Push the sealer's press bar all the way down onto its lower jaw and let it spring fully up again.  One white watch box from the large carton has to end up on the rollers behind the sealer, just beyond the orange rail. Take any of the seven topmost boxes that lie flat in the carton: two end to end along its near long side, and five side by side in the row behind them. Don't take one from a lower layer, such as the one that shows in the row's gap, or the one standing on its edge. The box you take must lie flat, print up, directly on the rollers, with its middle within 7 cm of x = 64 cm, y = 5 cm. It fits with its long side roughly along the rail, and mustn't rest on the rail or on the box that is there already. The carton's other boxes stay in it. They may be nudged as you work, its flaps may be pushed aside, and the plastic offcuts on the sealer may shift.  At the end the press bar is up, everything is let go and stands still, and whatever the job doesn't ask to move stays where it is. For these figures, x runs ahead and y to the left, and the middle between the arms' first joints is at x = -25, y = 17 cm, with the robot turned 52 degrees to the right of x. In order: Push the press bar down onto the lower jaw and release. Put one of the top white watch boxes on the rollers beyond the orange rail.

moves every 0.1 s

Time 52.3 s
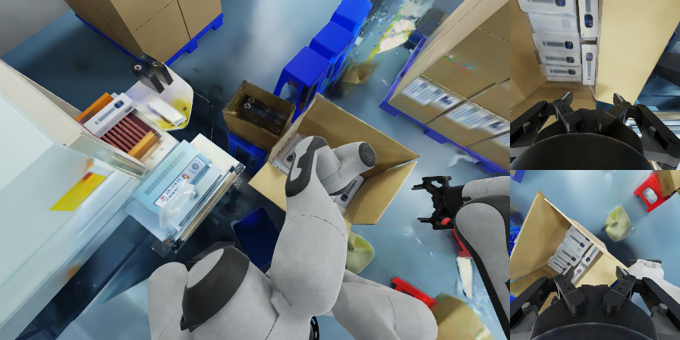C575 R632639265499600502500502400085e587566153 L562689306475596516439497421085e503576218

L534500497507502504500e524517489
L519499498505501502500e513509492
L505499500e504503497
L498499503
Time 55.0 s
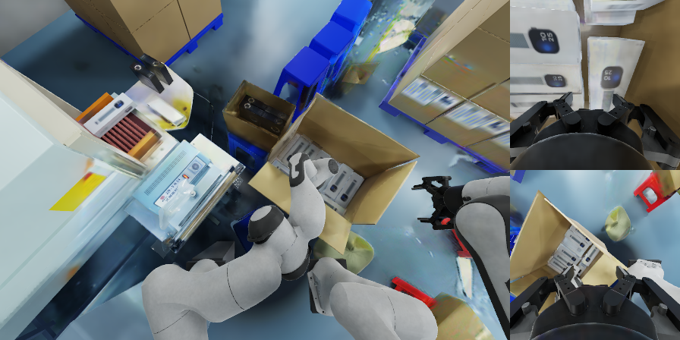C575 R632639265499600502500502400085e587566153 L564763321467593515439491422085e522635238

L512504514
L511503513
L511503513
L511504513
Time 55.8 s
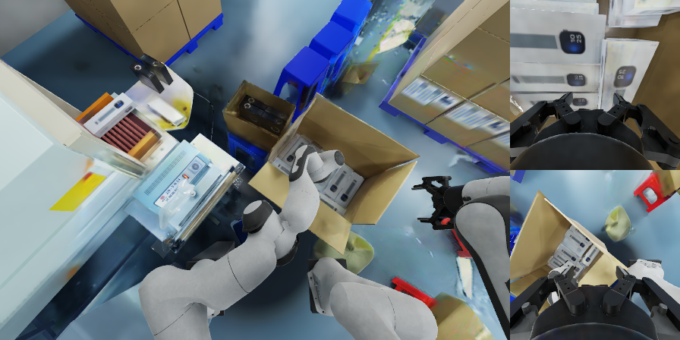C575 R632639265499600502500502400085e587566153 L572761329468594514439491422085e517649243

L496486476494500505500
L495490465492500507500
L495495460491500507500
L495495465492500506500
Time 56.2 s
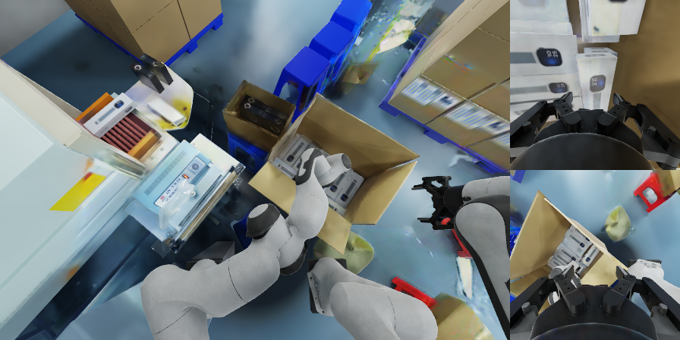C575 R632639265499600502500502400085e587566153 L570756315459591503440475424085e521641239

L496495482495500503500
L498499495
L499502501
L500502501
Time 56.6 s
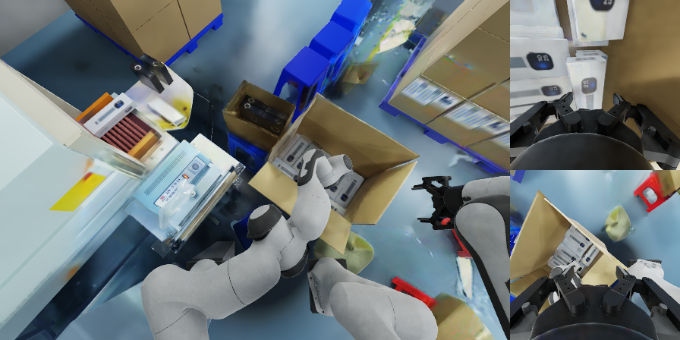C575 R632639265499600502500502400085e587566153 L569755312457590501441472425085e522639238

hold
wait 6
L501505502502499498500
L501509503505499497500
L500514502504499498500
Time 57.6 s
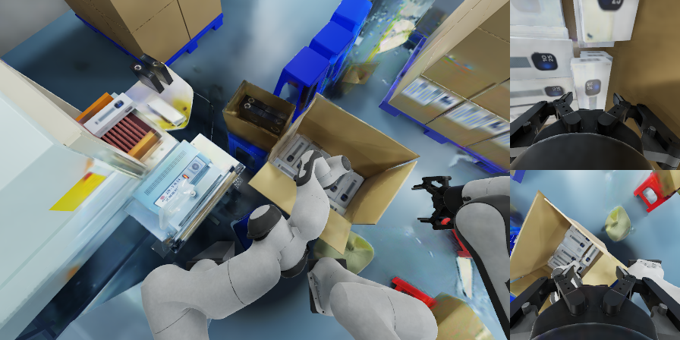C575 R632639265499600502500502400085e587566153 L570758313460592503441477423085e522639238

L499514499
L501513500
L500514501
L499513501501500499500
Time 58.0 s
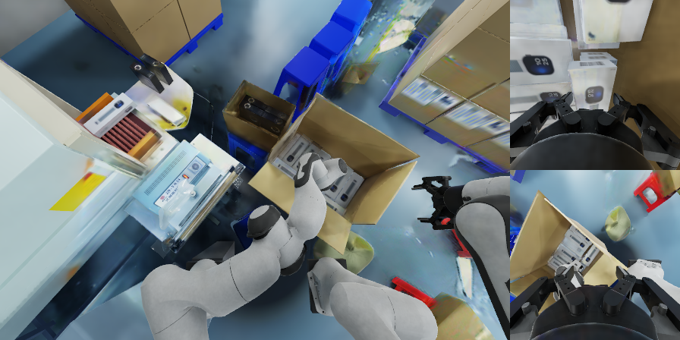C575 R632639265499600502500502400085e587566153 L570764313460591504441477423085e521644238

L501511501503499498500
L502507503507498495500
L502505503510498493500
L501503503511498492500
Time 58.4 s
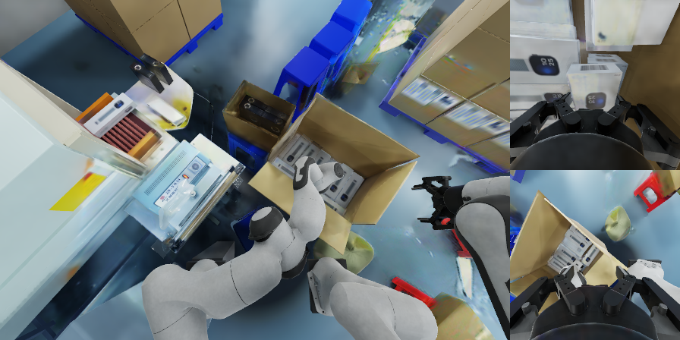C575 R632639265499600502500502400085e587566153 L571768315467594513441491420085e523642236

L500503502511498493500
L499502502507499496460
L498500500502500499460
L499497500500499500460
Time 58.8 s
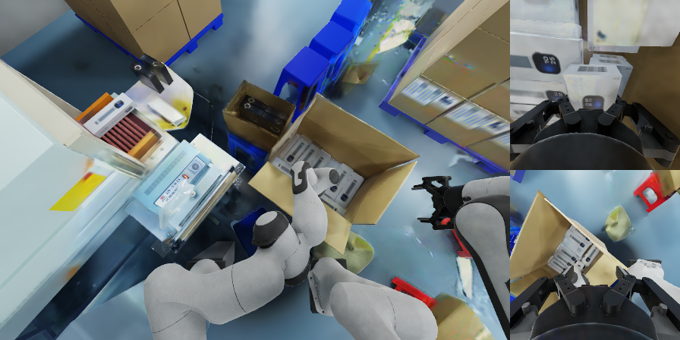C575 R632639265499600502500502400085e587566153 L571769315472594520442500419074e525638234

L500497501500500500460
L500498499500500500460
L499499499500500500460
hold
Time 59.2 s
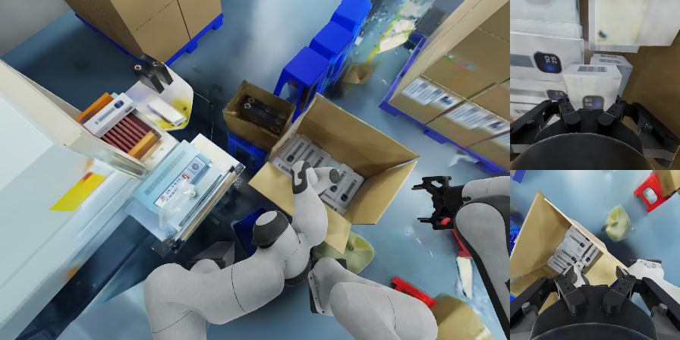C575 R632639265499600502500502400085e587566153 L571768315472594520442500418074e525638234

hold
hold
hold
L502484500
L503468500
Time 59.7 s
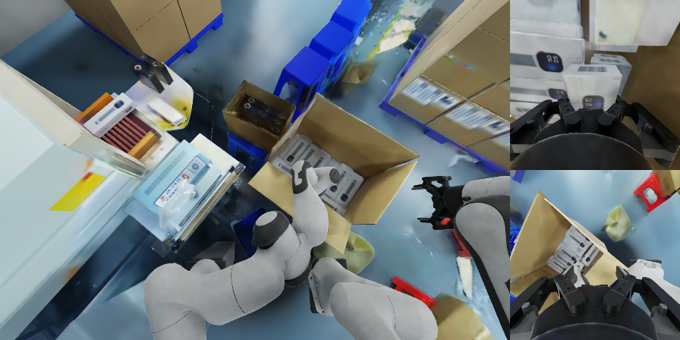C575 R632639265499600502500502400085e587566153 L572765315473594520442500418074e525634233

L503449499
L502444497
L501452498
L501460498
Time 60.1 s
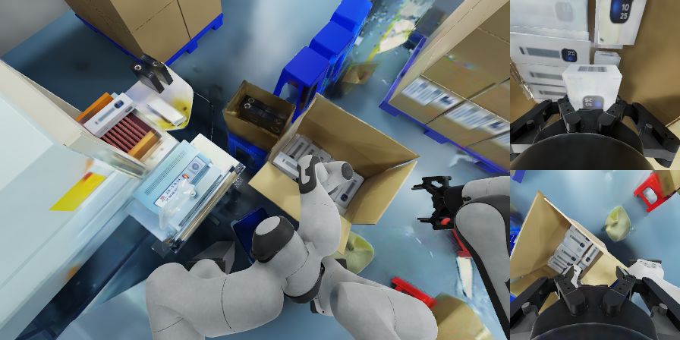C575 R632639265499600502500502400085e587566153 L574745315473594520442500418074e525619230

L500481499
L499495499
L499504500
L500503501
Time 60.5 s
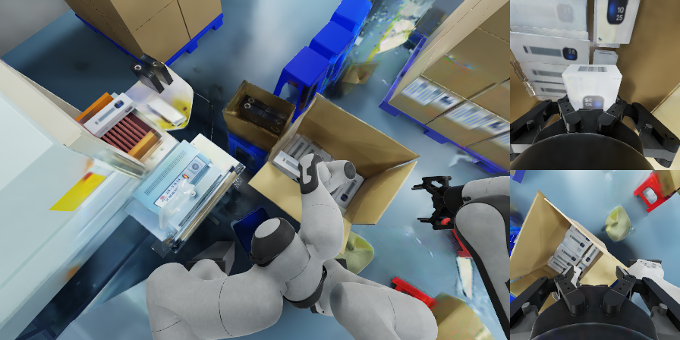C575 R632639265499600502500502400085e587566153 L573741314472594520442500418074e524616229

hold
hold
hold
hold
L501485499
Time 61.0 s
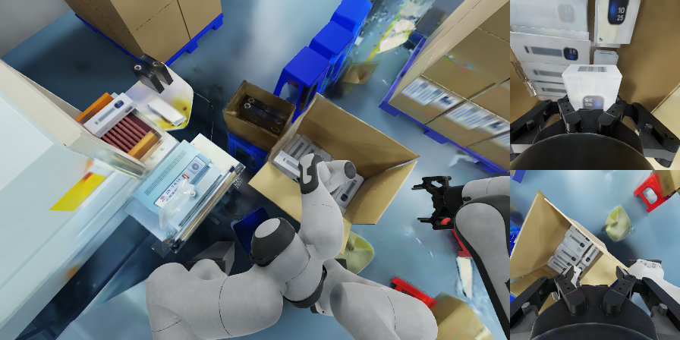C575 R632639265499600502500502400085e587566153 L574740315472594520442500418074e524614228

L503469498
L503447496
L502438494
L497439487
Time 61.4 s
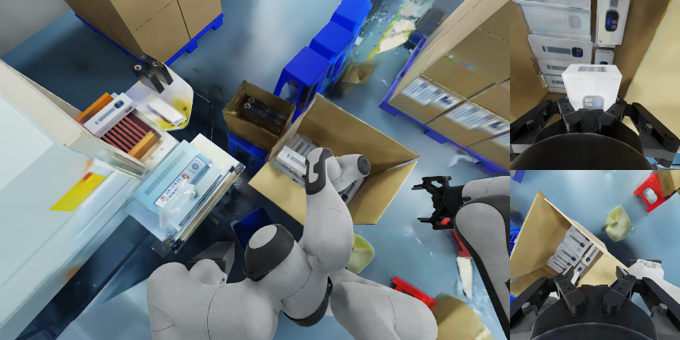C575 R632639265499600502500502400085e587566153 L575722314473594520442500418074e522604226

L492442482
L481449470500497501490
L473453463500494501490
L464464455500493501490
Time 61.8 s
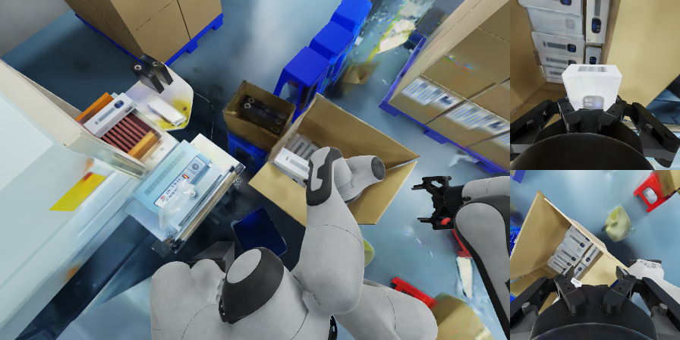C575 R632639265499600502500502400085e587566153 L568698301471594517447499415074e511583215

L460471452501493500490
L455477452501493500490
L455478454501493499490
L447478467500493499490
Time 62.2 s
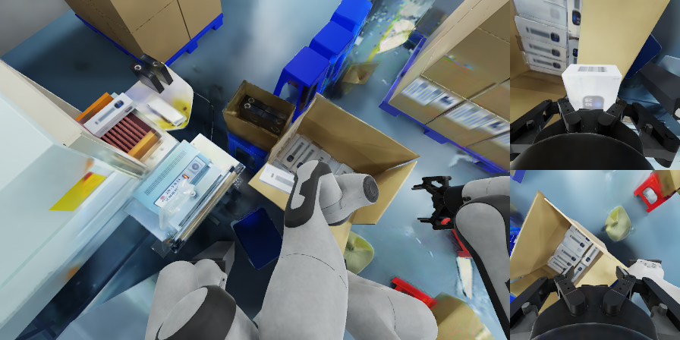C575 R632639265499600502500502400085e587566153 L550687282469594514457500410074e493566206

L440480478500493500490
L436485499500490500490
L440489511501487500490
L444495527501488500490
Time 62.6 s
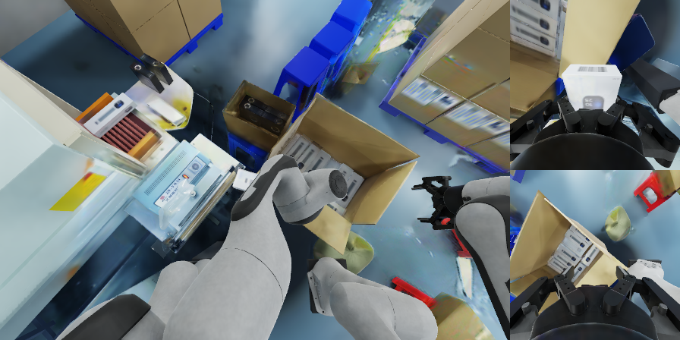C575 R632639265499600502500502400085e587566153 L524682283467594509473500404074e473558208

L446498534500490500490
L448500539500491500490
L448500540500491500490
L449500540501492500490
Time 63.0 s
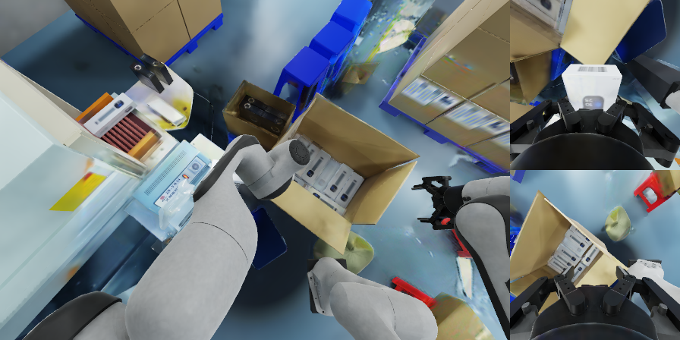C575 R632639265499600502500502400085e587566153 L501681299466594504488500401074e469558211

L449500540500492500490
L449501540500491500490
L449501540500491500490
L451501540500491500490
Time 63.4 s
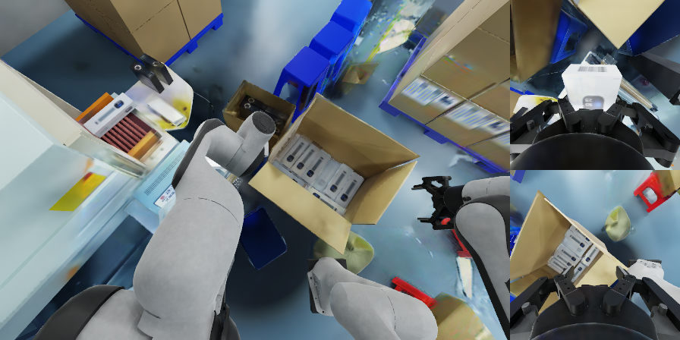C575 R632639265499600502500502400085e587566153 L481681314465594500500500400074e473560216

L449500540500491500490
L449499542500491500490
L450500541500491500490
L450501541499491499490
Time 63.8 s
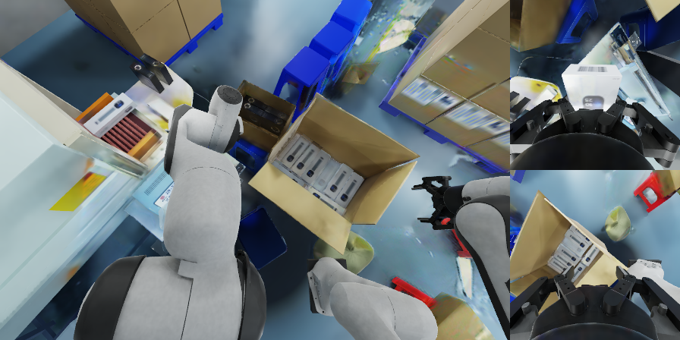C575 R632639265499600502500502400085e587566153 L456681332466594495516501401074e481568229

L449501541499491499490
L449500542499491500490
L450499542500492500490
L451500542500491500490
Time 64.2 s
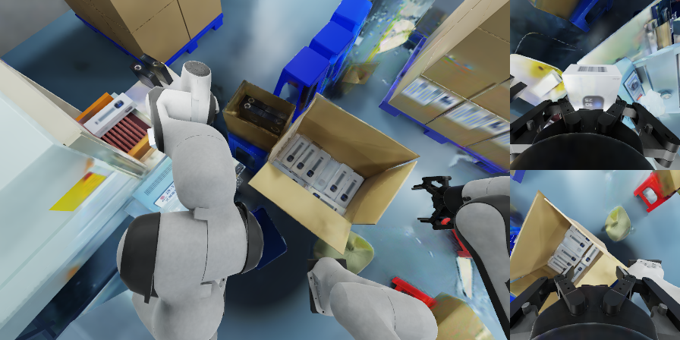C575 R632639265499600502500502400085e587566153 L434681349467594490530501404074e480580246

L449500541499491499490
L448500541499490499490
L448500541500488499490
L448502533499488500490
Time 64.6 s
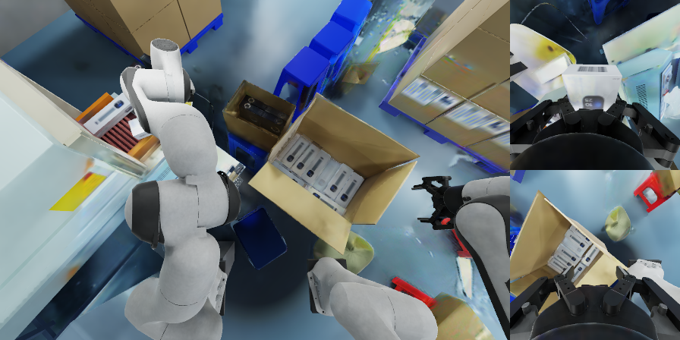C575 R632639265499600502500502400085e587566153 L411681364469594485545500411074e468595262

L448505527499490500490
L446508516500490500490
L444511508500490499490
L446513498500489499490
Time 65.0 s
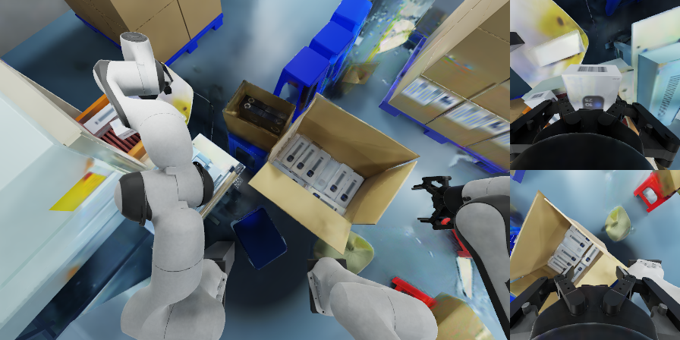C575 R632639265499600502500502400085e587566153 L388685369472594480558500419074e451611271

L449514495500488500490
L464516494500491500490
L475518496500494500490
L487522498500497500490
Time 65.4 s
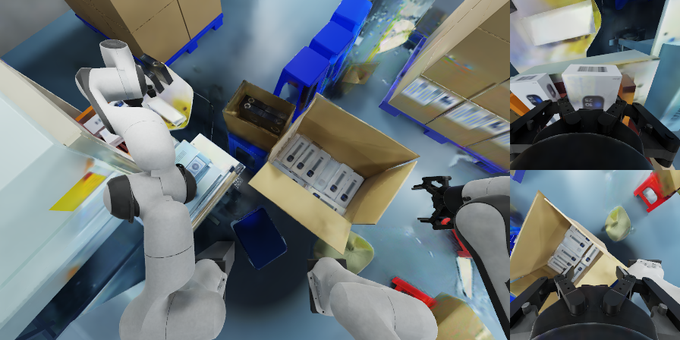C575 R632639265499600502500502400085e587566153 L374691366475594477567500426074e438621272

L492526498500498500490
L496520500
L497512501
L500504501
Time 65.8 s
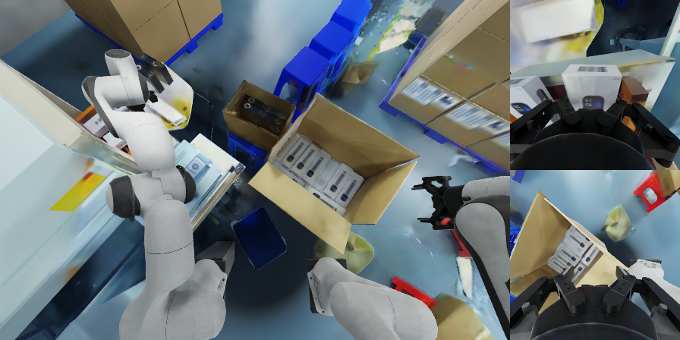C575 R632639265499600502500502400085e587566153 L371700366475594476569499427074e436626272

L500504501
L500504501
L499503501
hold
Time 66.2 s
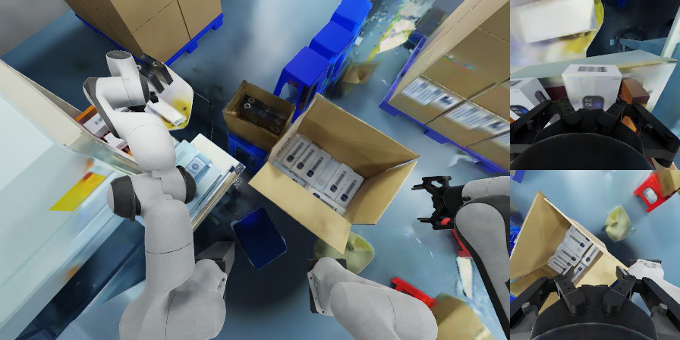C575 R632639265499600502500502400085e587566153 L371701366475594476569499427074e436626272

hold
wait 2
L500500500500500500514
L500500500500500500511
L500500500500500500511
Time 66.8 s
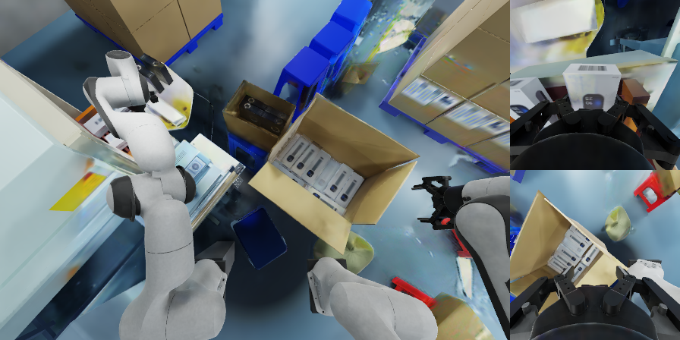C575 R632639265499600502500502400085e587566153 L371701366475594476569500427082e436626272

L500500500500500500505
hold
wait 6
L500488499
L501475499
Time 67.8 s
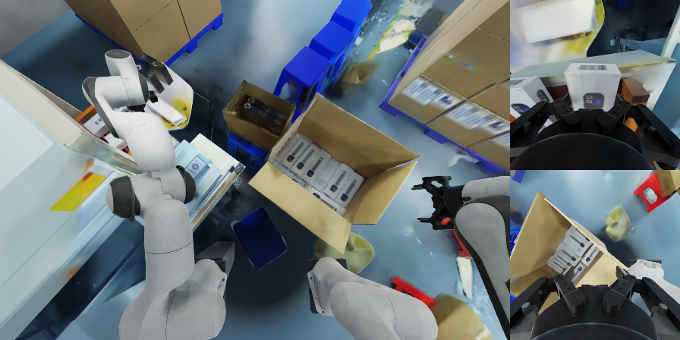C575 R632639265499600502500502400085e587566153 L371698366475594476569500427085e436625272

L504465498
L507465498
L515467496
L523465495
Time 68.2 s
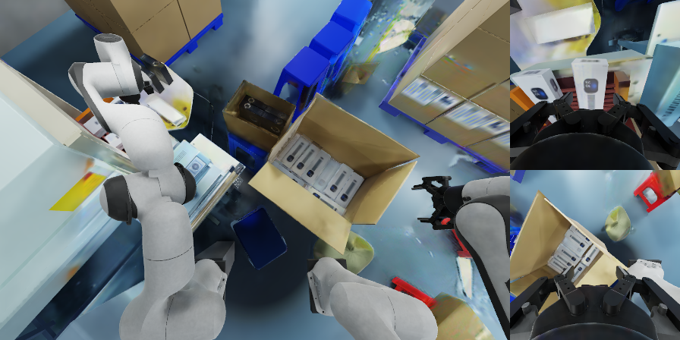C575 R632639265499600502500502400085e587566153 L376684365475594477569500427085e440617271

L525466494
L521471494
L508488496
L501498498
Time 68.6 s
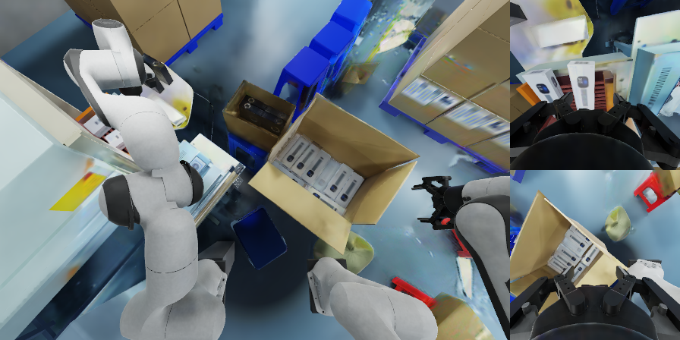C575 R632639265499600502500502400085e587566153 L383674364475594476569500427085e446608269

L498502499
hold
hold
hold
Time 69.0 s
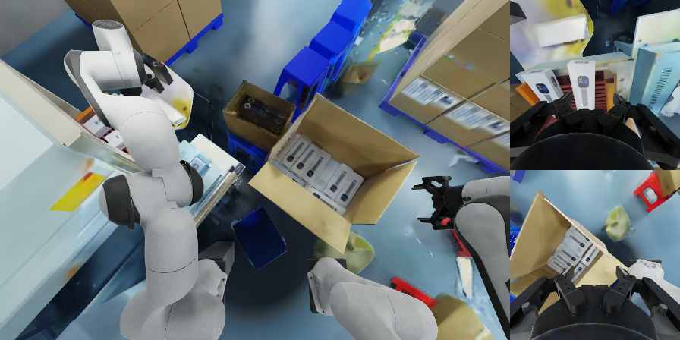C575 R632639265499600502500502400085e587566153 L382675364475594476569500427085e446608269

hold
hold
hold
hold
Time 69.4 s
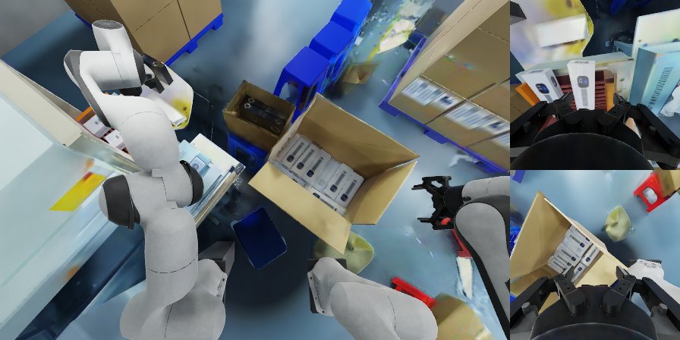C575 R632639265499600502500502400085e587566153 L382675364475594476569500427085e446608269

hold
hold
hold
hold
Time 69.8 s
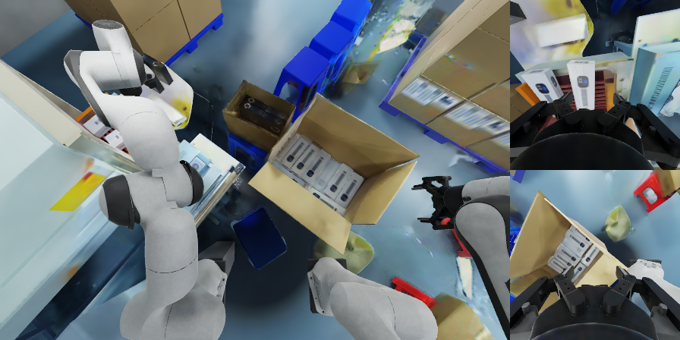C575 R632639265499600502500502400085e587566153 L382675364475594476569500427085e446608269

hold
hold
hold
hold
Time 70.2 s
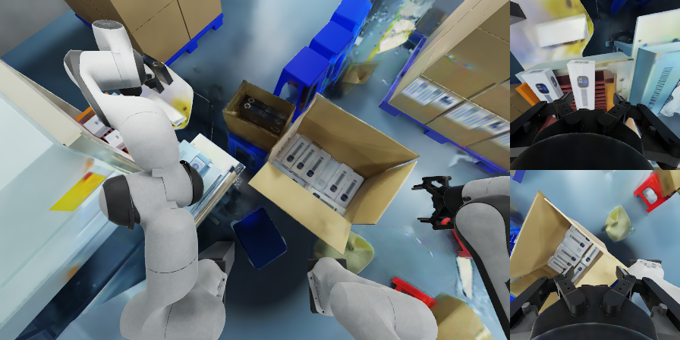C575 R632639265499600502500502400085e587566153 L382675364475594476569500427085e446608269

done
